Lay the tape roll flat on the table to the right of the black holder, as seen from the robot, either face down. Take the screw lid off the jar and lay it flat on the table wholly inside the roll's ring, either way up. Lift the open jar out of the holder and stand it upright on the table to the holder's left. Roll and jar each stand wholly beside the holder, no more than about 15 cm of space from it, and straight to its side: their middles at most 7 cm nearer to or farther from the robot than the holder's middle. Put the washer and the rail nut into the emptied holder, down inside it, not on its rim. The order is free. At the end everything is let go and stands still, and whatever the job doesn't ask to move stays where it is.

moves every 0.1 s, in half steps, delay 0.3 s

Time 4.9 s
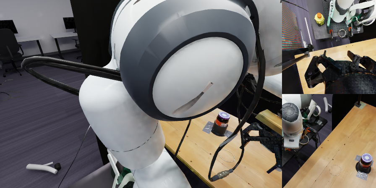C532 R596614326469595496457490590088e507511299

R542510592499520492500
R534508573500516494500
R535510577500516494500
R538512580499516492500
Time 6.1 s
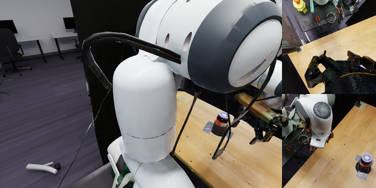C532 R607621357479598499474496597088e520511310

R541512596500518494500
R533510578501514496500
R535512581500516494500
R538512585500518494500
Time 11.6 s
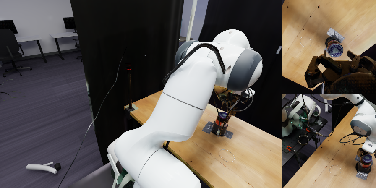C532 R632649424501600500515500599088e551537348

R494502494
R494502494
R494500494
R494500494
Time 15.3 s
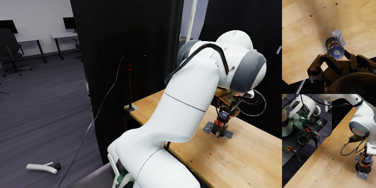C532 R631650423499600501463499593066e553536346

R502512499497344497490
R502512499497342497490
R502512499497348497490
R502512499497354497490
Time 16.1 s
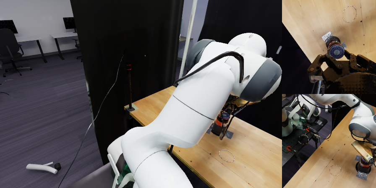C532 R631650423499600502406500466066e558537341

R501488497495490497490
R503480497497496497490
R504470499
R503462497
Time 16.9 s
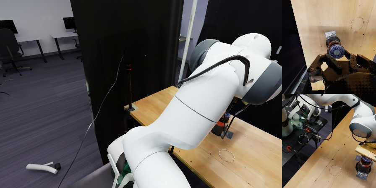C532 R631648424498600501421499438066e559537339

R500486494
R501486496
R502486493
R502490493
R502496493
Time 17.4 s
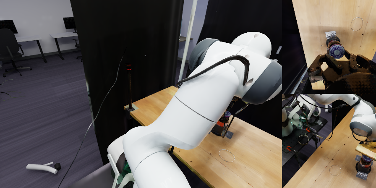C532 R631646424498600501421500438066e559537339

R501500496
R497504497
R497504497
R497504499
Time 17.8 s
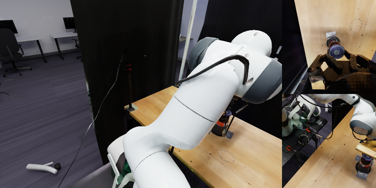C532 R632644423500600501422500437066e558536338

hold
hold
hold
hold
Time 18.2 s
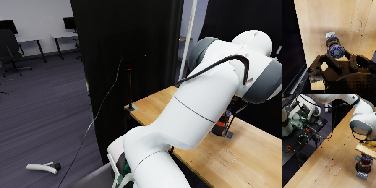C532 R631645423500600500422500437066e558536338

hold
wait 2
R518500477
R535500453
R549500430
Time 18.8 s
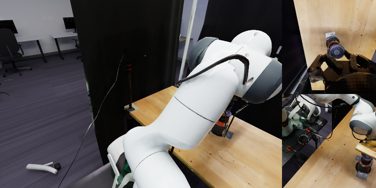C532 R631645423500600500422500437066e558536338

R558500418
R559500416
R542500436500494500490
R541502438502494499490
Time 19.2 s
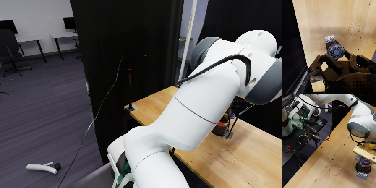C532 R635645417500600500420500439066e559535336

R541506438502492499490
R547508430502494499490
R540506441503494501490
R540520443503494501490
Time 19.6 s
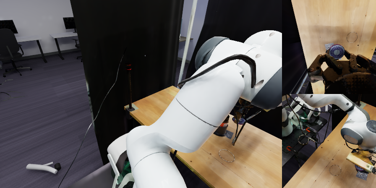C532 R643645405500600499420500440066e560534331

R540534447504494501490
R543550444504494501490
R535546459504494501490
R529566474505494503490
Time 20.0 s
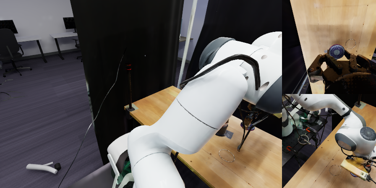C532 R649646395501600498420499439066e562534328

R522582489505494503490
R519598494503494501490
R516584499503494501490
R517588501502494499490
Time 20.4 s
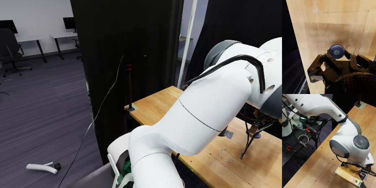C532 R653653387501600499421500439066e564536326

R516582503502494499490
R516580505501494497490
R514574506499494498490
R514558506
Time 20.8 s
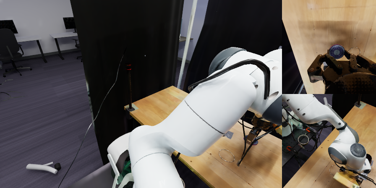C532 R654664386499600500420499439066e568540327

R515550508
R517542507
R519538507
R521536506
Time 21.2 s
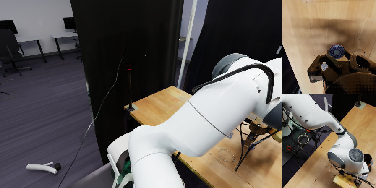C532 R653673386499600500421499439066e571544328

R521530508
R521528508
R521530508
R521532508
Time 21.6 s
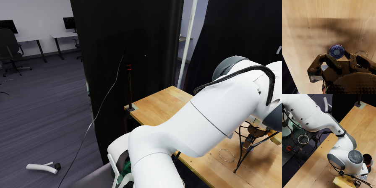C532 R653677386499600500421499438066e573546328

R521530506
R519526507
R519520507
R521516508
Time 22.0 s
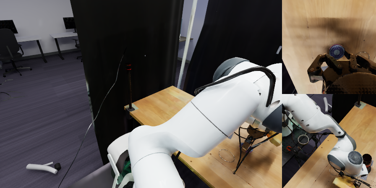C532 R653679386499600500421500438066e573547329

R521514508
R521514506
R517516507
R510512505
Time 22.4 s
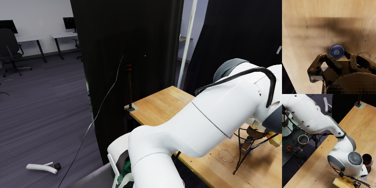C532 R653680386499600500421500438066e574548329

R508508504
hold
hold
hold
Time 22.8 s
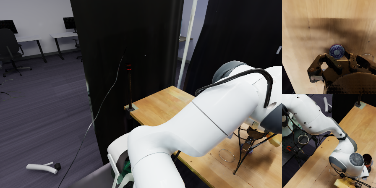C532 R655682387500600500422500438066e574550331

hold
R497500497
R497500497
R497500497
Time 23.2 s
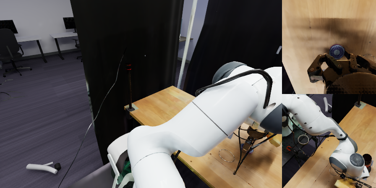C532 R656682387501600500422500437066e575551331

R497500497
R497500497
R497500497
R497498497501500502522
R497500497501500502522
R497500497501500502522
R496498499501500502515
R496496501501502502506
R495496504
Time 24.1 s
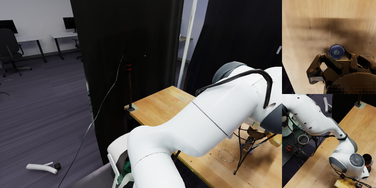C532 R656682387501600500422500437077e575551331

R495496504
R495496504
R495496504
R495496504
R497496503
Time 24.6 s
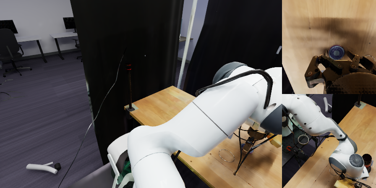C532 R656683386500600500422500437088e575551331

R496496501
R496468501
R495438504
R490394514
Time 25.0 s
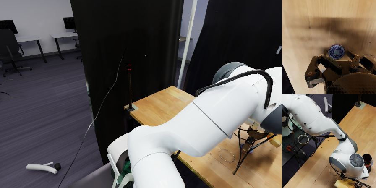C532 R656682387500600500422500437088e575551331

R482362523
R461364548
R440378570
R431426579
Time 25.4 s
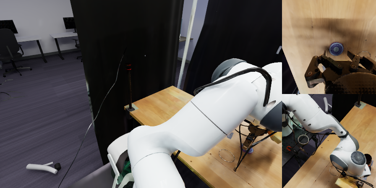C532 R655675389499600500422500438088e572547330

R429466580
R435494578
R454508553
R460510551
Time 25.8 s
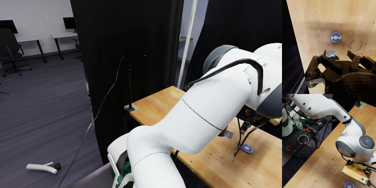C532 R647656402499600501423500436088e565539332

R465510549
R468510550
R472510549
R478512543
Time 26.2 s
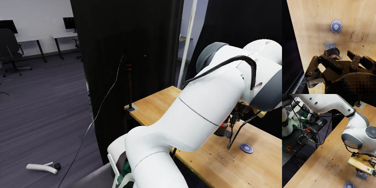C532 R639656411499600501423499436088e563538336

R484512537
R493512530
R499510523
R502510520
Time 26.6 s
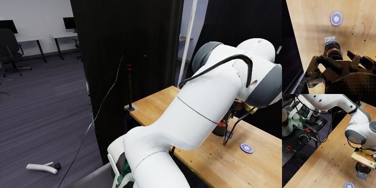C532 R634656417498600501423499436088e561538338

R502510520
R500510521
R501510523
R501510523
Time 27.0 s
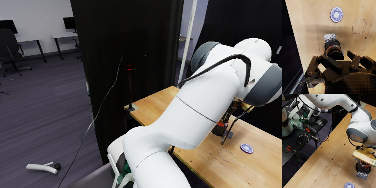C532 R632657420498600501423499437088e561539339

R505510517
R510510511
R513508508
R513508506
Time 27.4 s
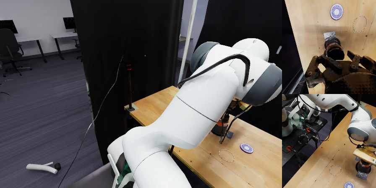C532 R630657422498600501423499437088e561539340

R513508506
R512508505
R509506503
R507504502
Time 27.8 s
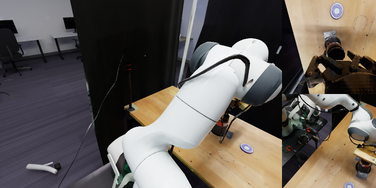C532 R630657423498600501422499437088e561539341

R504500499
R503498497
R503498495
R501498496
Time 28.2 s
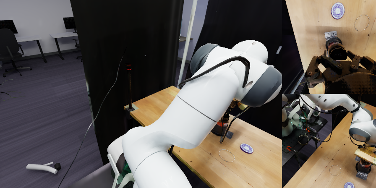C532 R631658424499600500422500438088e561541341

hold
hold
hold
hold
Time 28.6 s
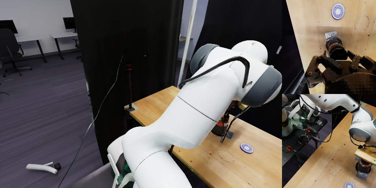C532 R631658423500600500422500438088e562541342

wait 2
R499498498500498500460
R497498499500498500460
R497498499500498500460
R497498499500498500460
R499498498502498499460
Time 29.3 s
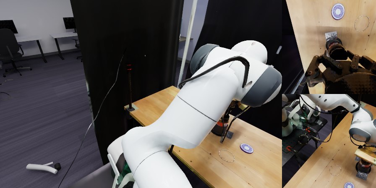C532 R631658423500600500422500438080e561541342

R499498498502498499460
R499498498502498499460
hold
hold
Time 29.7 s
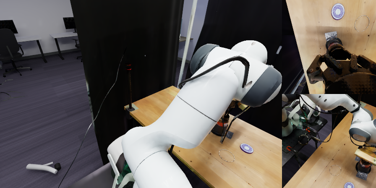C532 R631658423500600500422499438072e561541342

hold
hold
R500472500
R500446500
R501416502
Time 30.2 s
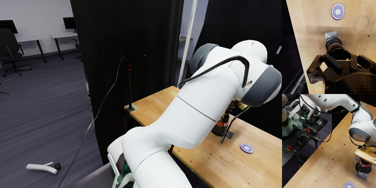C532 R631658423500600500422500437072e561540342

R499390503
R497386503
R496390506
R492404513
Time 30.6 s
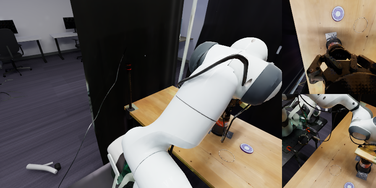C532 R632654423501600500423501437072e560538341

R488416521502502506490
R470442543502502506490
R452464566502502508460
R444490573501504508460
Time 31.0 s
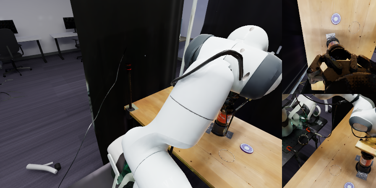C532 R631640422503600499423502437071e555533338

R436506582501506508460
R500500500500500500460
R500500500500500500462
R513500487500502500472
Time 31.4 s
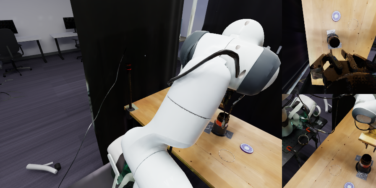C532 R626632429503600500424502435042e552531339

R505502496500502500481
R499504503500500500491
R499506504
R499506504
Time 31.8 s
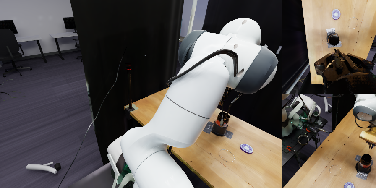C532 R624632429504600500424503435005e551531339

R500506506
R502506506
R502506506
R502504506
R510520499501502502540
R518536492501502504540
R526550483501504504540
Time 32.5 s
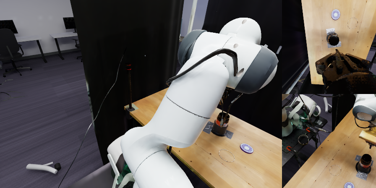C532 R624632429503600500424502435000e551531339

R534558476502504506540
R536562474502504506540
R536562474500504506540
R529560480501504504540
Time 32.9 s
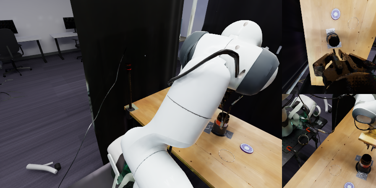C532 R625636428502600500424502436027e553532339

R522558489501502504539
R515558495501502502529
R510556499501500502520
R508540499500500500511
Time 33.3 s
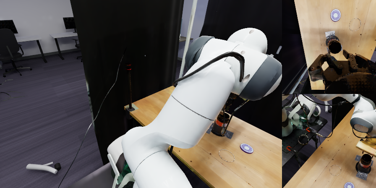C532 R630646424500600500422500437068e557535340

R508538499
R510534497
R510534497
R508526498
